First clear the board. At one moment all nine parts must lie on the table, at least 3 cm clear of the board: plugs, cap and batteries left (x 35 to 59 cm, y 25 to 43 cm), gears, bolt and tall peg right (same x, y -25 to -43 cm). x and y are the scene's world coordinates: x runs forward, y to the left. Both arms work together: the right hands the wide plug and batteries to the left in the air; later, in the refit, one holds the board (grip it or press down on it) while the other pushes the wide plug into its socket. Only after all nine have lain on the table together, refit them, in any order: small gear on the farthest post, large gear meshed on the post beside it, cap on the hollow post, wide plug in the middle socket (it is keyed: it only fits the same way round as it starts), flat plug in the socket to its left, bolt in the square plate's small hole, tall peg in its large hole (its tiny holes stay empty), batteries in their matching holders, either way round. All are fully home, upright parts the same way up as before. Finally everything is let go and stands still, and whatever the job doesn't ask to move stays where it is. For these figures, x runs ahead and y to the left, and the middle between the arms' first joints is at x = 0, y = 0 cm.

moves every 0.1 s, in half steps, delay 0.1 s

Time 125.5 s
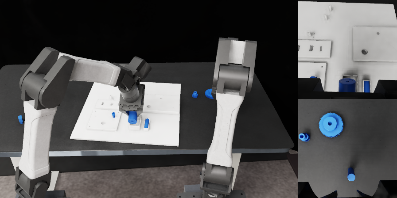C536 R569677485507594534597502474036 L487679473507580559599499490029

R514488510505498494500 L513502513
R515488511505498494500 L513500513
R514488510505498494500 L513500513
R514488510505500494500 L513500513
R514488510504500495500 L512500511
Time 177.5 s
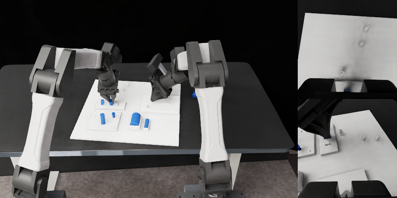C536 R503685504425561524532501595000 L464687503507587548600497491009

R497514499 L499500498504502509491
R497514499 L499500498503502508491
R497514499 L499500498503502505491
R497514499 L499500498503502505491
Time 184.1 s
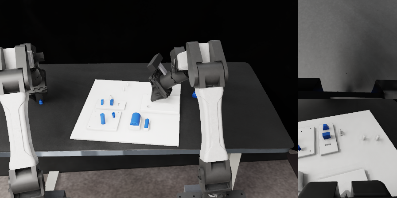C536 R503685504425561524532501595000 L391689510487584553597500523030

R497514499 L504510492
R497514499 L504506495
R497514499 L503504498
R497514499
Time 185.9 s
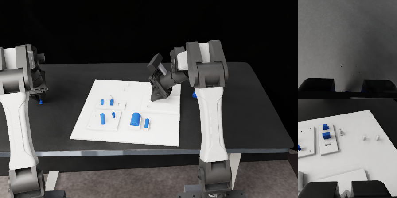C536 R503685504425561524532501595000 L392689509488584552597500522010

R497514499 L567410517514514503490
R497514499 L604430514511522502490
R497514499 L631442517510526500490
R497514499 L644442520513530501490
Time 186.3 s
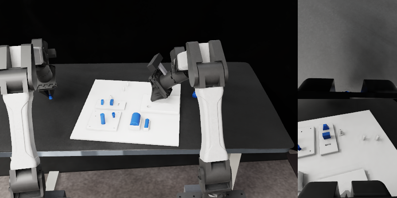C536 R503685504425561524532501595000 L405685510493584554599500512010

R497514499 L648444518512530499490
R497514499 L642444517512528499490
R497514499 L639442519512528499490
R497514499 L633442528513526498490
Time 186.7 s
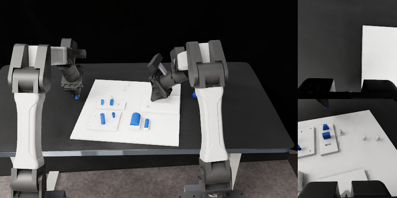C536 R503685504425561524532501595000 L432684510504585553600500492010

R497514499 L628450531513524498490
R497514499 L612468525509522499490
R497514499 L597484518504518499490
R497514499 L575490517502514499490
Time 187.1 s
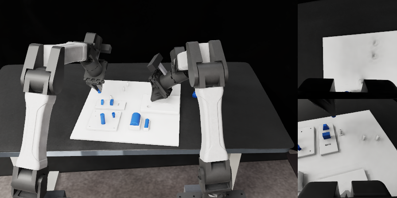C536 R503685504425561524532501595000 L454680512514583555597500476010

R497514499 L558488518503510498490
R497514499 L532490519503504498490
R497514499 L513494515502500499490
R497514499 L502496513
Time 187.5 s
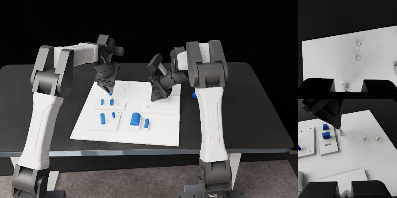C536 R503685504425561524532501595000 L463682512516584552595500469010

R497514499 L500496514
R497514499 L502488513
R497514499 L500484514
R497514499 L502486513
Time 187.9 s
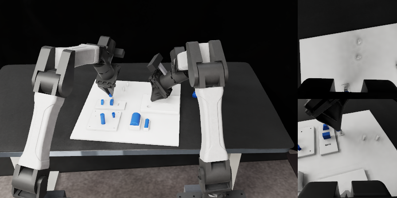C536 R503685504425561524532501595000 L463684512516585551595500469010

R497514499 L502486513
R497514499 L502486513
R497514499 L502486513
R497514499 L502486513
R497514499 L501486512
R497514499 L501488512
R497514499 L500492507
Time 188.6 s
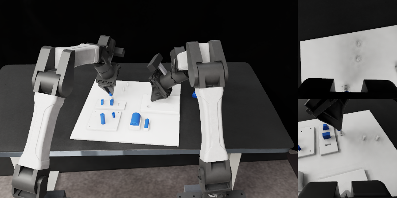C536 R503685504425561524532501595000 L463683513516584552595500469010

R497514499 L498494504
R497514499 L498498501
R497514499
R497514499 L494500502
R497514499 L489502502498498501490
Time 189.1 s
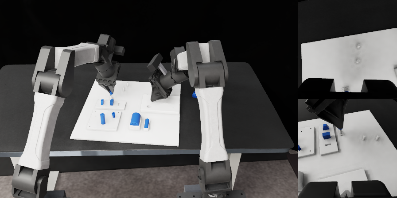C536 R503685504425561524532501595000 L463682514517583553595500470010

R497514499 L491504501
R497514499 L494504499
R497514499 L495504496
R497514499 L495504496
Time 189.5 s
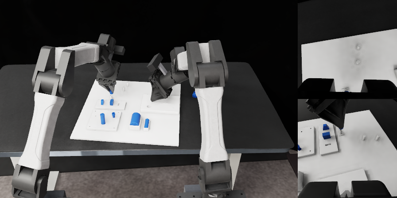C536 R503685504425561524532501595000 L463682514517583553595500470010

R497514499 L495504496
R497514499 L495504496
R497514499 L493504497
R497514499 L495504496
R497514499 L496502498
R497514499 L496502501
R497514499 L496502501
R497514499
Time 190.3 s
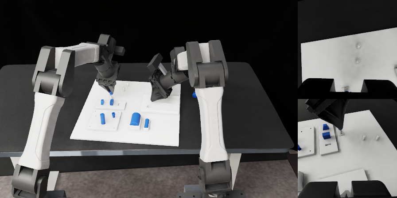C536 R503685504425561524532501595000 L463682514517584552595500470010

R497514499 L497498502
R497514499
R497514499
R497514499
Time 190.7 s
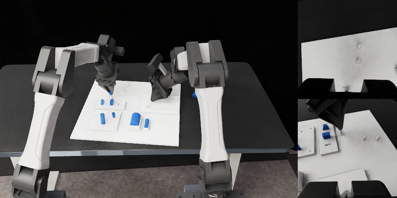C536 R503685504425561524532501595000 L463683514516584552595500470010

R497514499
R497514499 L499502498
R497514499 L499506498498500501490
R497514499 L498510497
R497514499 L498512497
R497514499 L498512497497500502490
R497514499 L498514497
R497514499 L498516497
R497514499 L499512498
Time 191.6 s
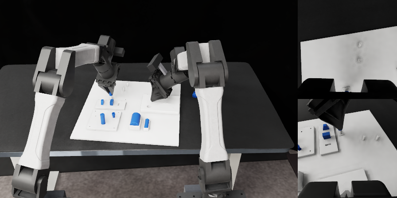C536 R503685504425561524532501595000 L463684514516584551595500470010

R497514499 L499508498
R497514499 L499510498497500499490
R497514499 L499512498
R497514499 L501514497
R497514499 L499510496
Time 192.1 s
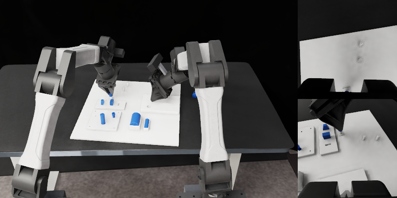C536 R503685504425561524532501595000 L463685514516585551595500470010

R497514499 L499510496
R497514499 L499510496
R497514499 L499510496
R497514499 L499510496
R497514499 L499510496
R497514499 L499510496
R497514499 L499510496
R497514499 L499510496
R497514499 L499510496
R497514499 L499508496
R497514499 L499508496
R497514499 L499506496
R497514499 L499506496
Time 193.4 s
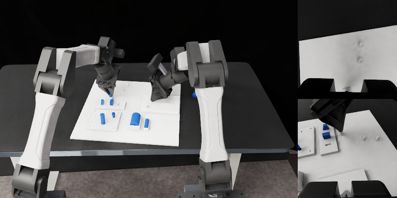C536 R503685504425561524532501595000 L463685514516585551595500470010

R497514499 L499504496
R497514499 L498504497
R497514499 L499504496
R497514499 L499504496
R497514499 L498504497
R497514499 L498502497
R497514499 L499502496
R497514499 L498502497
R497514499 L498502497
R497514499
R497514499
R497460502511500498500 L501502497498500501514
R496406505523502499500 L499502498498500501510
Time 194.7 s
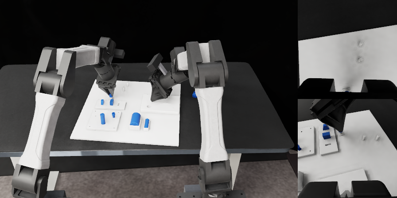C536 R503685504425561524532501595000 L463686514516585551595500470011

R501378504528504498500 L499502498498500501509
R502350506532506500500 L503494508504500499495
R509364513528510502500 L505486511
R518396512521516503500 L505486511
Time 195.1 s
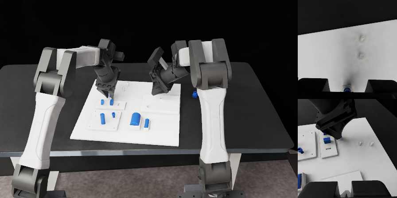C536 R504675504426560531533493594000 L462688512515587548595500470019

R548442513509534503540 L506434513515502497500
R577468513501552504540 L506386513524502493500
R596476512493564505540 L503378515526504492500
R601472513492570506522 L500376517528506491500
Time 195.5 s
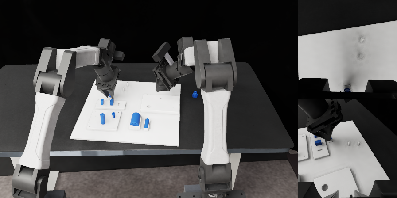C536 R512673506432558544547490588039 L462685513516586549595500470019

R598464515493574505500 L477406523528524491500
R597464514493574505500 L453442527526544492500
R597464514496576505500 L435472522523558494500
R598466515496576505500 L431482520523568494500
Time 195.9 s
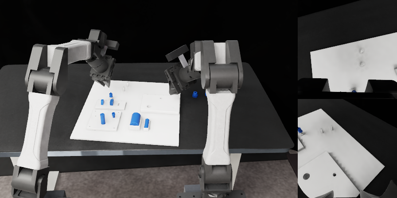C536 R528676508450563560574495567051 L457677517524579557592500461019

R601468516496578505500 L448490519524572493481
R602468518498578504500 L463504520526574489481
R605468518499578506500 L486530512520562491495
R605472515498578504500 L501560504510548493500
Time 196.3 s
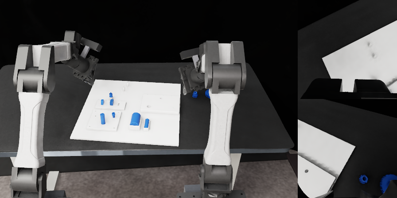C536 R544679509475567569593498536051 L443678522542572555578502438000

R602476518498574504500 L514566495501534494500
R597478521499570503500 L520556494498522497500
R580478525502560503500 L517534496501514497500
R569472526504550502500 L512520499501508497500
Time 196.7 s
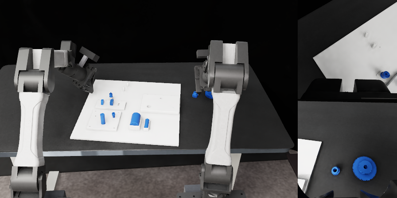C536 R559681509499571570600499502051 L443688522551571548568500427000

R542464527507534503500 L511516498501506497500
R524458527511522502500 L509520496499506498500
R510456525511512502500 L508518494
R504456524511508502500 L507516495
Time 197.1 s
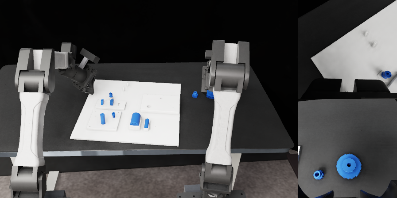C536 R566683509509573568599499487051 L443689522552570548567501426000

R504456524511506502500 L508516494
R504456524510506500500 L508516494
R503462522510504500500 L507516495
R502474513507502500500 L507516495
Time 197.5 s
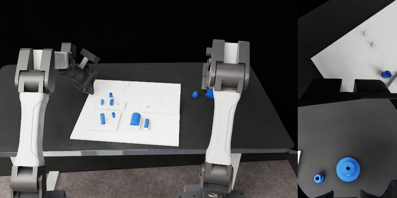C536 R566680511511572569599500485051 L443689522552570548567501426000

R501486504 L507514495
R499488503 L507514495
R499488503 L507514495
R499488503 L504514495
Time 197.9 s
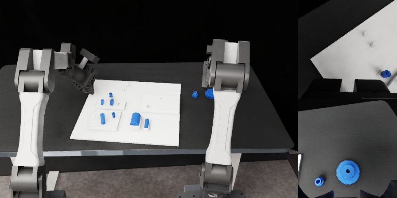C536 R566679512511571570599501484051 L443689522554570548566501425000

R498490501 L502514496
R500492500 L502514496
R500492500 L501514497
R500492500 L499514496
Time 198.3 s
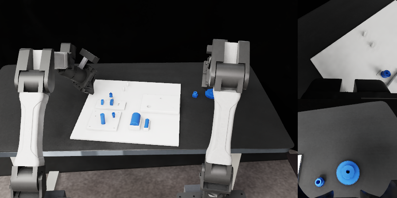C536 R566679512511571570599501484051 L443689522554569548566500425000

R500492500 L499514496
R500492500 L499514496
R500494500 L499514496
R500494500 L499514496
L499514496
L499514496
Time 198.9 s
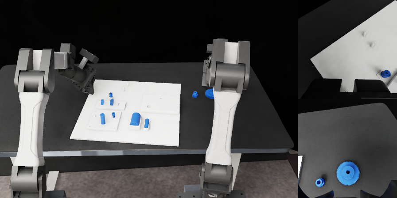C536 R566678512511570571599501484051 L443689522554569548566500425000

L499514496
L499514496
R502508513 L499514498
R505516528 L499512498
R509526545502500499500 L499512498
R511550548 L499512498
